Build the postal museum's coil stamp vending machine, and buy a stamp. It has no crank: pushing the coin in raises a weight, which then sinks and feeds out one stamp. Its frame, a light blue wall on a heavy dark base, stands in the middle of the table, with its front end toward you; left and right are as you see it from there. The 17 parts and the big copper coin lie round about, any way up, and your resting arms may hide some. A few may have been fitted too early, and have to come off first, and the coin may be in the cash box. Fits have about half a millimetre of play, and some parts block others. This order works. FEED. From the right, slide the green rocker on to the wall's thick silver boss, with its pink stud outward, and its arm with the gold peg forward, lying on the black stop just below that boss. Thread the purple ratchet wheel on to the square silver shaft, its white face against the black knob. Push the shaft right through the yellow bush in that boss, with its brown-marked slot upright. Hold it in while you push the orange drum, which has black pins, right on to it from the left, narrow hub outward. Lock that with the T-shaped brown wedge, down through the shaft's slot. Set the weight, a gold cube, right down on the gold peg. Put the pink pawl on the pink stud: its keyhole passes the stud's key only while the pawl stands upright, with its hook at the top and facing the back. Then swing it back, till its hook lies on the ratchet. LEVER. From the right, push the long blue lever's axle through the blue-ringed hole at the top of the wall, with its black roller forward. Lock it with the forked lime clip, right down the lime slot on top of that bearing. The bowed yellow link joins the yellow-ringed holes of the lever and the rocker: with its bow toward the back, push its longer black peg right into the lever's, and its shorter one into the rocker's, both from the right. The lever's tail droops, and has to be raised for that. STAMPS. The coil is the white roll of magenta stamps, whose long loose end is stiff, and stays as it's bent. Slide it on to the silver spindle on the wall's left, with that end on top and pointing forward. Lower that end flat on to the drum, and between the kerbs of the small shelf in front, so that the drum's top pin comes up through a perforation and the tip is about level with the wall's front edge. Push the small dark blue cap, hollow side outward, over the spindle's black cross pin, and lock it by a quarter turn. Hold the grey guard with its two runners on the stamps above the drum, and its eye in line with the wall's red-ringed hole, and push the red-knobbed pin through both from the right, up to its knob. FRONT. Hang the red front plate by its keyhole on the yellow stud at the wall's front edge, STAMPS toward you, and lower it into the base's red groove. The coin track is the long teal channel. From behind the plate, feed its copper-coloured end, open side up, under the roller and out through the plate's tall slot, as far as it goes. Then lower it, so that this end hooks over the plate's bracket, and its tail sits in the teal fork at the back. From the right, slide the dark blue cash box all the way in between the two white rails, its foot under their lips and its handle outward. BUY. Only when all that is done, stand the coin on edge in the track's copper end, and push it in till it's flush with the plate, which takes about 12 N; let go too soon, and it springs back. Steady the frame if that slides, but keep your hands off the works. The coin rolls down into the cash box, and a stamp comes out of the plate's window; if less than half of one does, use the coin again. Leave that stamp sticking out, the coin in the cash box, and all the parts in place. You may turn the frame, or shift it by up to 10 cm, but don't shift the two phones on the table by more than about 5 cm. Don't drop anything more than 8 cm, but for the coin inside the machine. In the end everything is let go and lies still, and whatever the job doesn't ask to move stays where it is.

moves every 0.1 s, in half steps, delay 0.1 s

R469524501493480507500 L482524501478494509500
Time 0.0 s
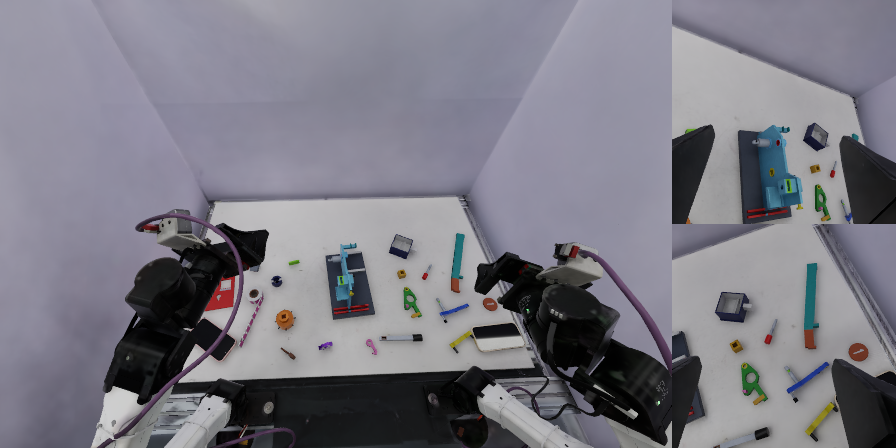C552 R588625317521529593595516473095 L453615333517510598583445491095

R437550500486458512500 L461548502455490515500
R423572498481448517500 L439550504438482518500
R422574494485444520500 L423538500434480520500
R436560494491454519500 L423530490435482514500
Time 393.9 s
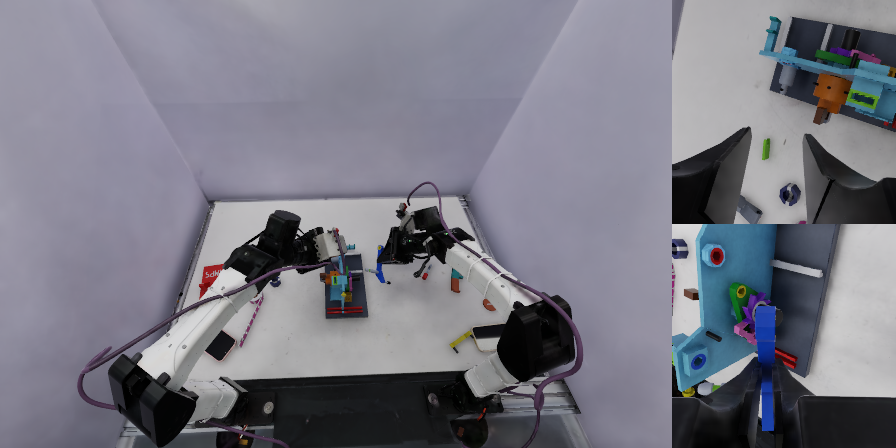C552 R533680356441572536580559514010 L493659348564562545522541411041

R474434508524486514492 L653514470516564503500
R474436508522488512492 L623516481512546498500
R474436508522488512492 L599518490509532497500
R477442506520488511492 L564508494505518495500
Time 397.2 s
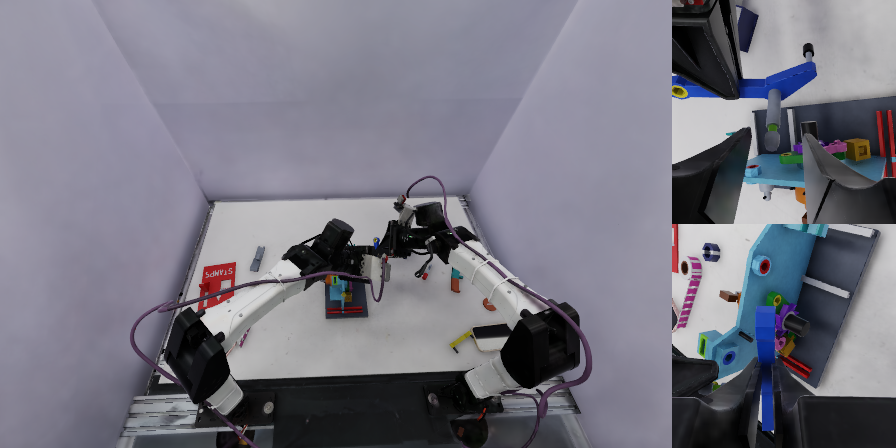C552 R529671357434564540574561526009 L523669344575563522488546412041

L520508511502494498500
L518510511500492498500
L517510509500494500500
L519506507500494498500
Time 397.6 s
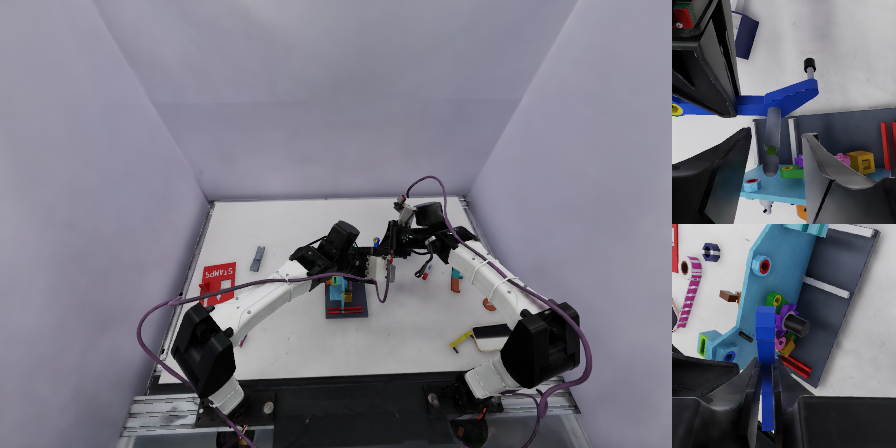C552 R529671357434564540574561526009 L526672345575562523488546412041

L519504507502494498500
L517500507502494498500
L511496508502494498500
L507492507502494498500
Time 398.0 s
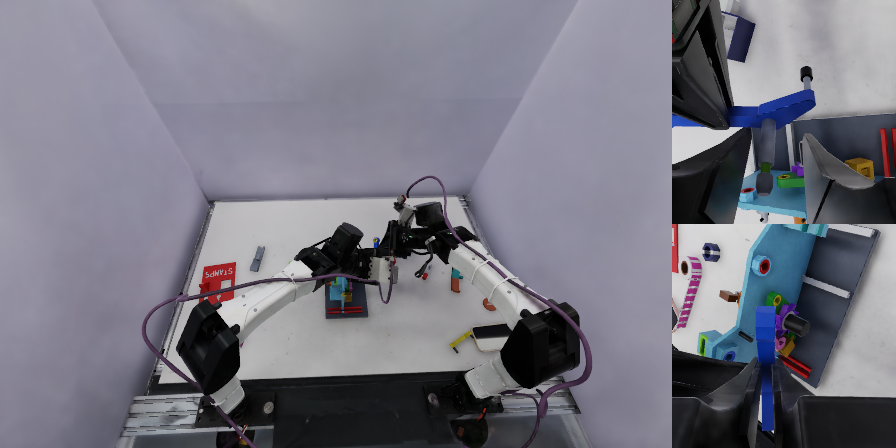C552 R529671357434564540574561526009 L528674345575563522488546412041

L505490507502494498500
L505490507502494498500
L505490507502494498500
L505494505
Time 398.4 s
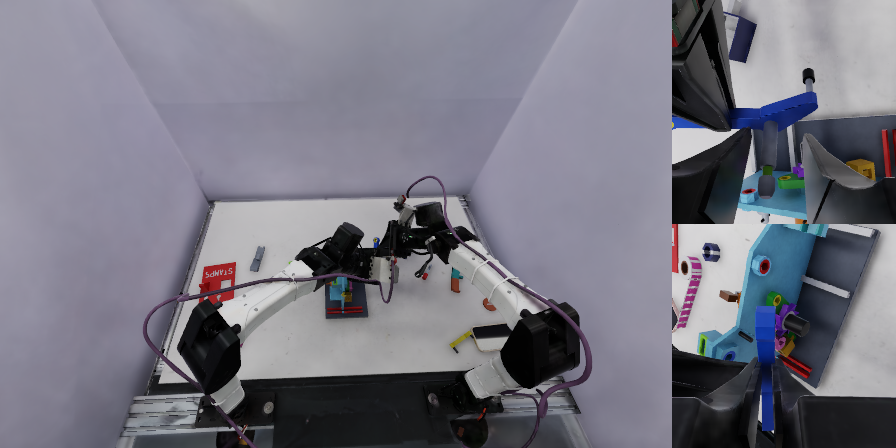C552 R529671357434564540574561526009 L528673346575563523489546412041

L504496503
hold
hold
L500500500500500500460
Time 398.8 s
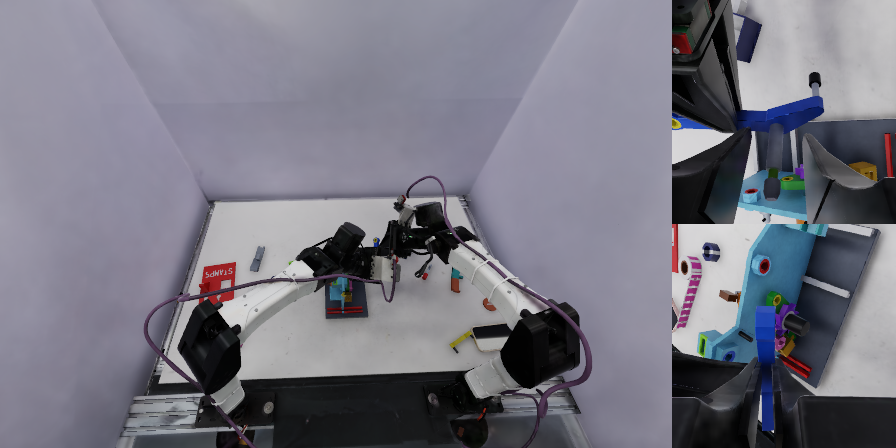C552 R529671357434564540575561526009 L528673346574562525491547412041

L500500500500500500460
L500500498500500500473
L500498500500500498491
L500500500500500498491
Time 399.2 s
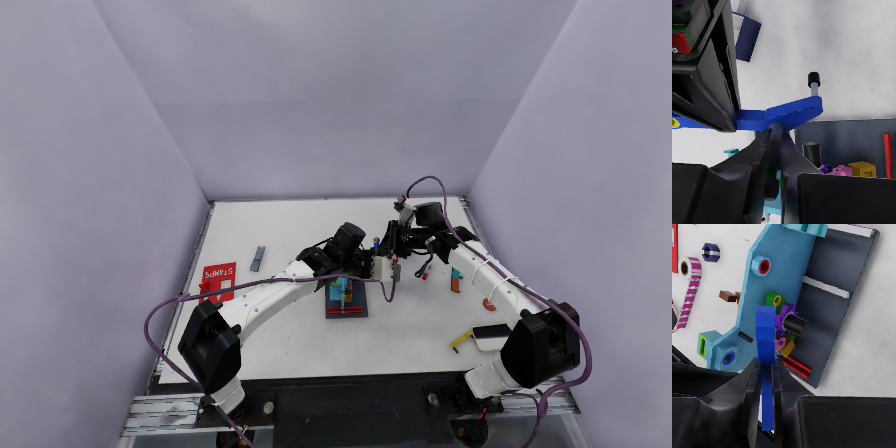C552 R529671357434564540575561526009 L528673346574562525491546412010

L500500500500500500491
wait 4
R502500502
R504500503
R504500503500500500524
R500500500500500500524
R500500500500500500522
hold
hold
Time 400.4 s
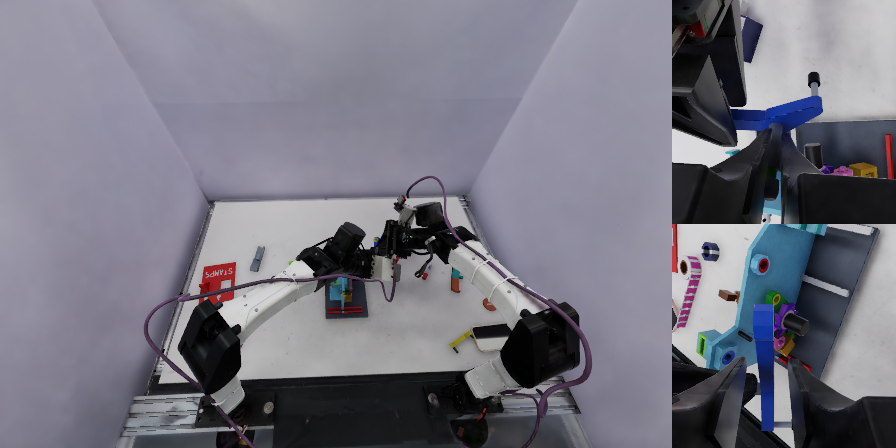C552 R529671357434564539575561526032 L529673346574562525491547412010

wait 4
R505492493498498500500
R515486484
R534466477
R551442474504500501500
R546440479508500501500
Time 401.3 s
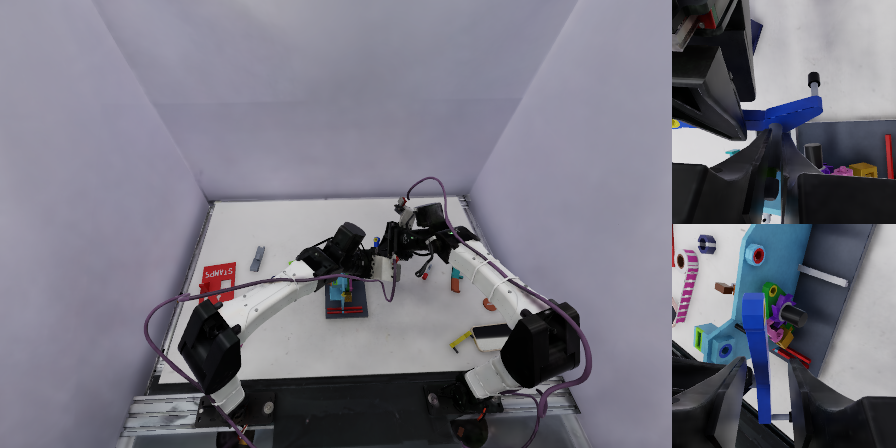C552 R531672355435566537575562523032 L529673346574562525491547412010

R527440486512498502500
R507452493514494504500
R501464496510494504500
R500468498510494504500
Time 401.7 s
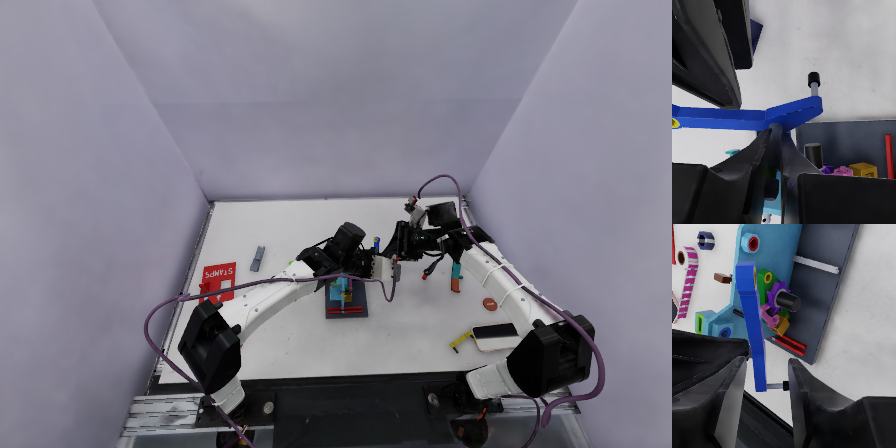C552 R536669353435566538576562522032 L529673346574562525491547412010

R502470500510496502500
R502470502510496502500
R502474502510498502500
R502484502506500501500
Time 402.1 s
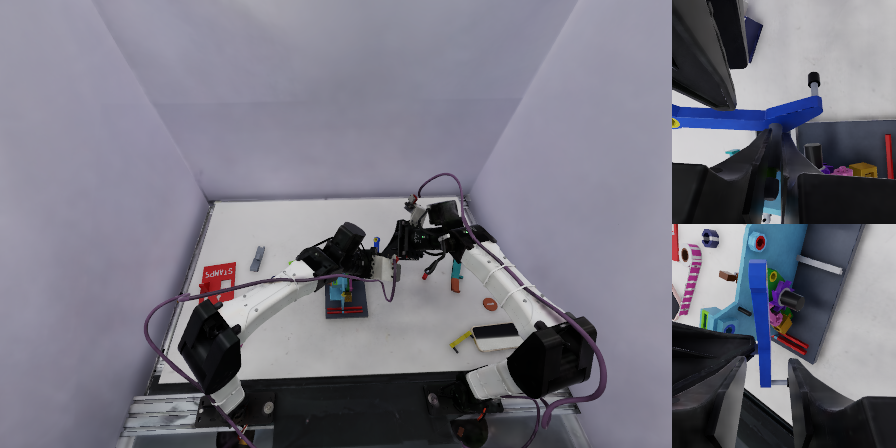C552 R536666353434565538575561525032 L529673346574562525491547412010

R502496500
hold
R500504502
R500504502
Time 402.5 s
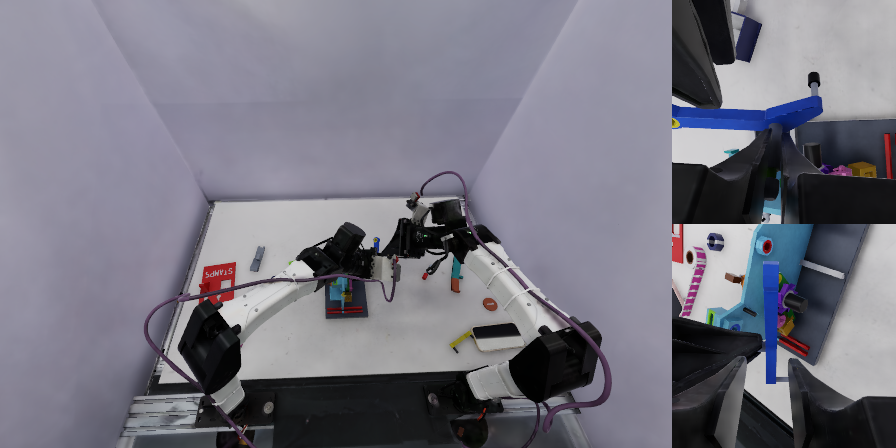C552 R536664353434564540575561526032 L528673346574562525491546412010

R500504502
R500504502
R500504502
R500504502
R500504502
R500504502
R500504502
R500504502
R500504502
R500504502
R500504502
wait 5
R523490498505504495500
R546478493509506491500
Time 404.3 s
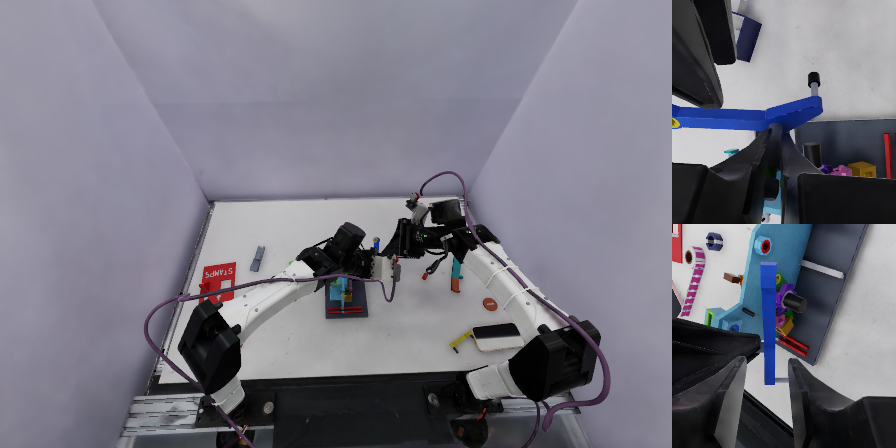C552 R536665353434564539575561526032 L528673346574562525491546412010

R580464493523516481500
R609450491535522473500
R633436481546530465500 L500458490490500472491
R648444471549536457500 L499418480478500446491
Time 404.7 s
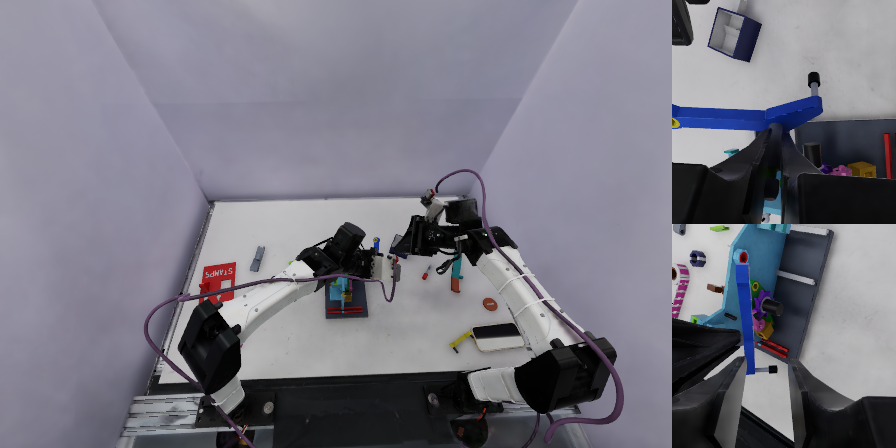C552 R546659354442563552581554525032 L528673346574562525491546412010

R659460459544542450500 L474370457470502422491
R661466453541546448500 L447324439468506408491
R659470444537550445500 L429310424476512409491
R658472436535552447500 L425320411481518416491
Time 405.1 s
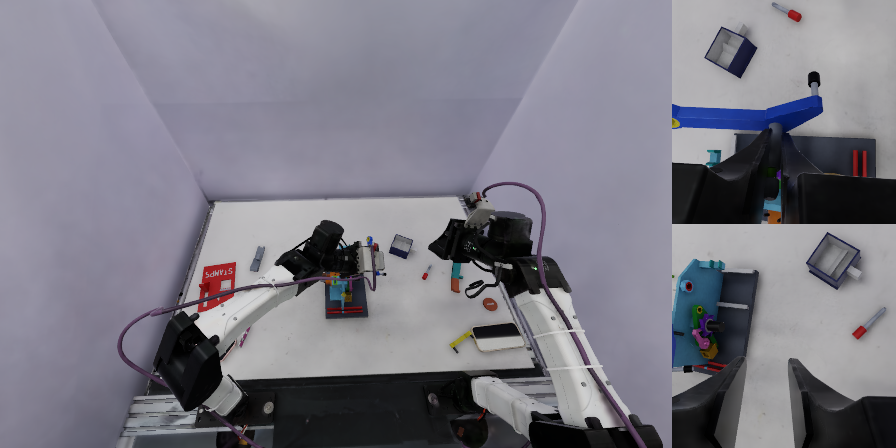C552 R569648349468554578594531516032 L523662342588543521507533406010

R641478429530550450500 L437372413488520437491
R629482429526548453500 L445420424489520456491
R599488441518540462500 L468458448494516475491
R579494452513532470500 L483478469496512485491
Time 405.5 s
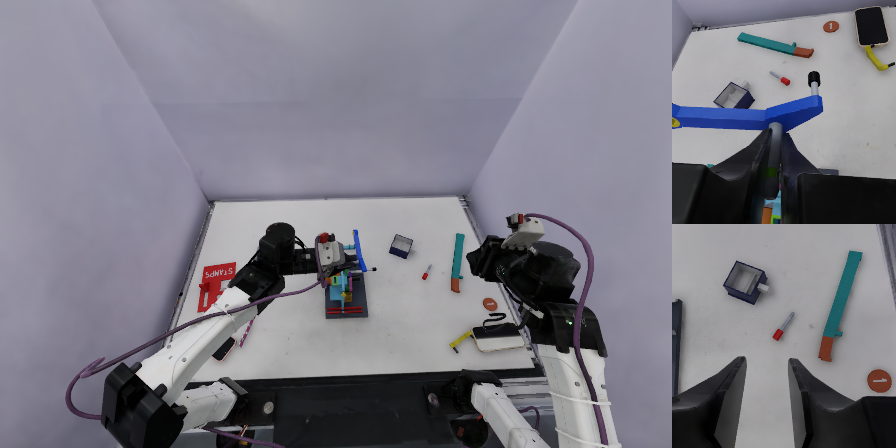C552 R588642337500542591599510495032 L512642332598515516512524404010

R551502472507520479500 L493488483499508492491
R532510487500512486500 L494496487499506494491
R516514499497506491500 L493498491
R510510504499504494500 L491500492
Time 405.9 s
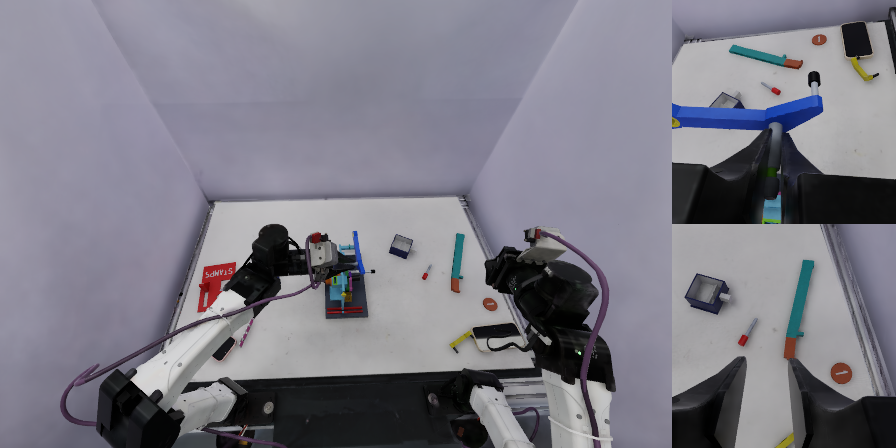C552 R595640332513536592599502485032 L512640330599511512509522403010

R508510503499502494500 L493498495
R508510503 L495492495
R506508503 L497492495
R504502503 L498496498
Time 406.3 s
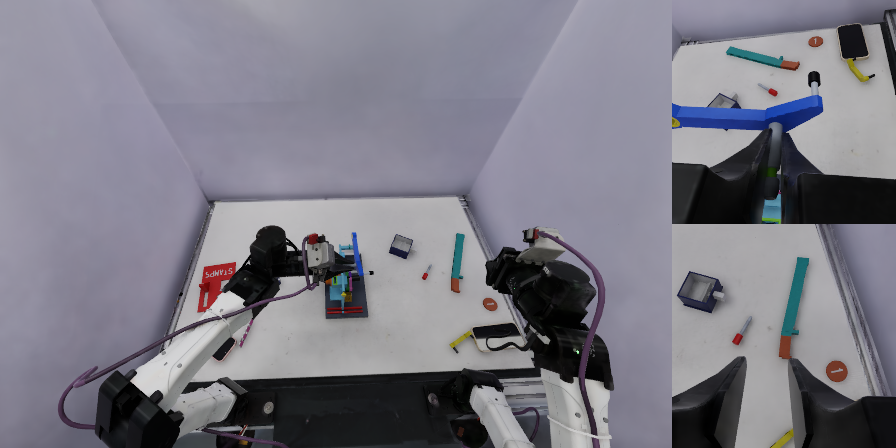C552 R596641332515537592599500484032 L511640329599510511509522403010

hold
L500506502
L500506502
L500506502
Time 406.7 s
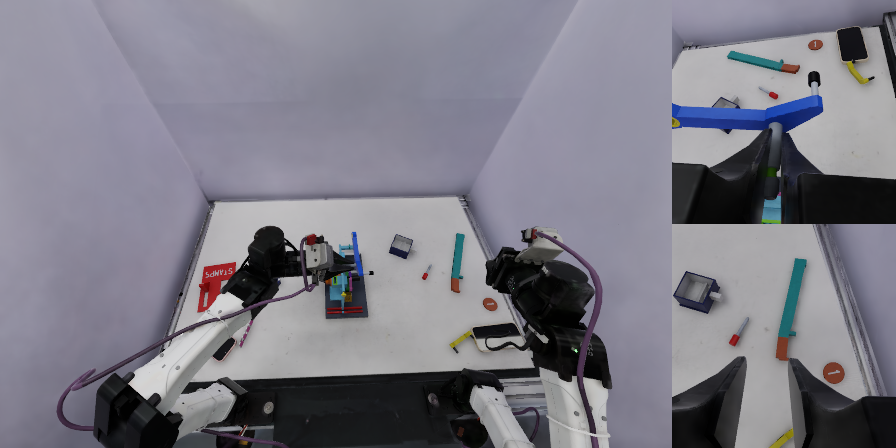C552 R596641332515536592599499484032 L511640329599509511508523403010

L500504502
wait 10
R477482531512478488500
R455464564523456473500
R431458592533434459505
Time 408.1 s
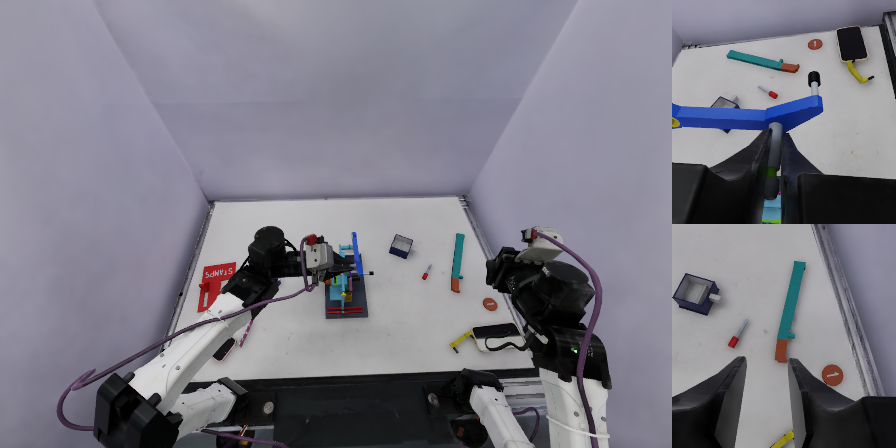C552 R596640333514534593599497486032 L511640329599509511508523403010

R411454611540420450505
R394458607547416445506
R385454597554414444500
R378448580562416441500
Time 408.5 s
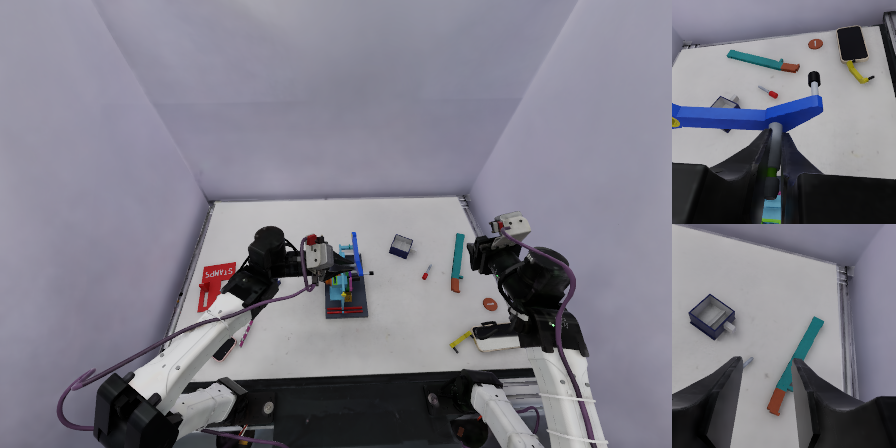C552 R586640348488523597596477517038 L511640329599509511509522403010

R378446566566418442500
R373444545574420443500
R372446530578422444500
R371454512582426446500
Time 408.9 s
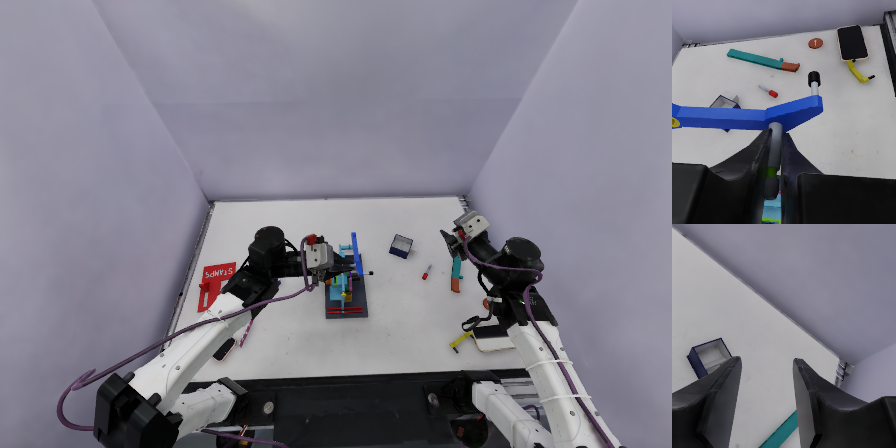C552 R570639359456507589575448541039 L511640329599510511509522403010

R371458498584428447500
R374464480589432449500
R378468466590434454500
R383476447594436456505
